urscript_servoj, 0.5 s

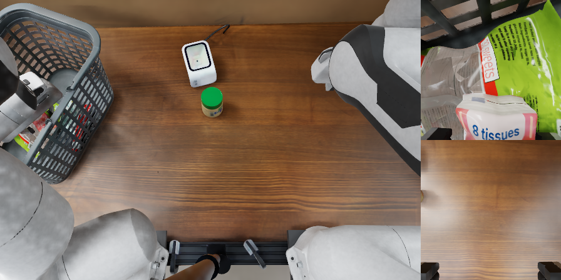R joints -1 -37 -1 -158 1 120 44, 335 -257 339, 0 2 -100, -2 -100 -2, 78. L joints 23 22 13 -139 -13 156 46, 367 540 89, -5 -5 -100, 74 -68 0, 63. Camera 26 26 902, 32 2 -95, 0 -100 -2
servoj([-0.0183, -0.6499, -0.0134, -2.7524, 0.0149, 2.1026, 0.7686]) # right
rq_move(0) # right
servoj([0.3996, 0.3801, 0.2341, -2.4347, -0.2324, 2.7224, 0.7963]) # left
rq_move(48) # left

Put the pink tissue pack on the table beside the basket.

servoj([0.4004, 0.4014, 0.2324, -2.4178, -0.2388, 2.7325, 0.8058]) # left
rq_move(96) # left
